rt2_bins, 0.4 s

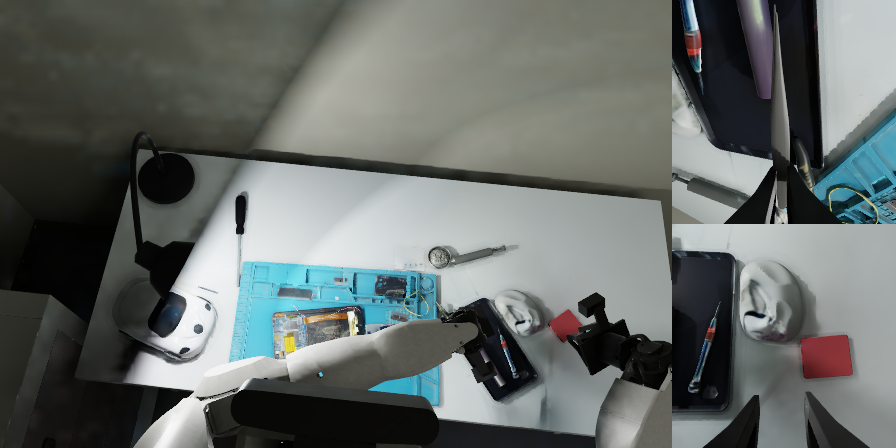R 435 -466 136, 44 30 -85, 56 -83 0, 27. L 448 -254 64, 31 -17 -94, -43 85 -30, 6. Camera 70 -1 1326, 42 3 -91, 10 -99 2

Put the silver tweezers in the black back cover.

0 128 128 128 128 128 128 177 131 102 120 122 128 137 255
